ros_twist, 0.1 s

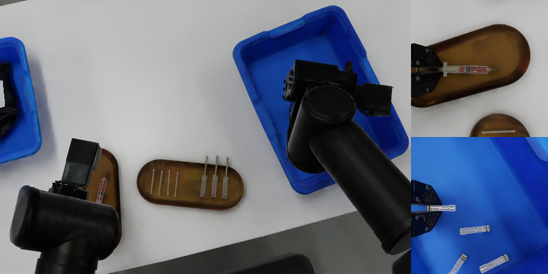R 444 -241 18, 3 -1 -100, -93 38 -3, 8. L 339 197 19, 0 0 -100, -45 -89 0, 7. Camera 255 -4 1021, 18 -5 -98, -25 -97 0

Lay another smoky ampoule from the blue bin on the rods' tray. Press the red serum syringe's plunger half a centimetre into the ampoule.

right_twist: {linear: {x: 0.010, y: 0.000, z: 0.113}, angular: {x: 0.00, y: -0.05, z: 0.03}}
right_gripper: {position: 0.000}
left_twist: {linear: {x: 0.000, y: 0.000, z: 0.000}, angular: {x: 0.00, y: 0.00, z: 0.00}}
left_gripper: {position: 0.000}
